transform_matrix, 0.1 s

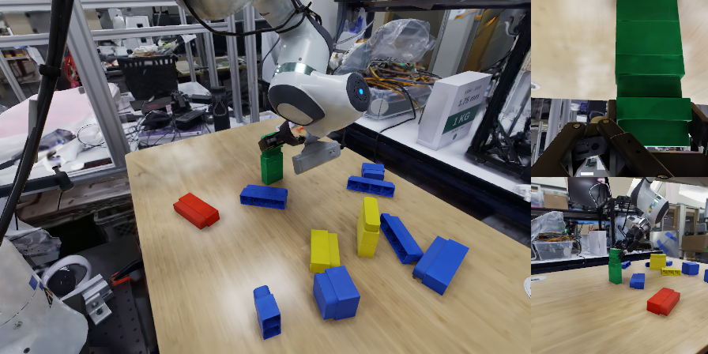R 599 170 130, -1 79 -61, -100 -1 1, 63. Camera 214 -398 474, 44 71 -55, 83 -55 -4
matrix: -0.004 -1.000 -0.012 0.599 -0.607 -0.007 0.795 0.170 -0.795 0.011 -0.607 0.130; gripper: 0.063

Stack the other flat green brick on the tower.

matrix: -0.001 -1.000 -0.010 0.600 -0.604 -0.008 0.797 0.171 -0.797 0.007 -0.604 0.126; gripper: 0.024
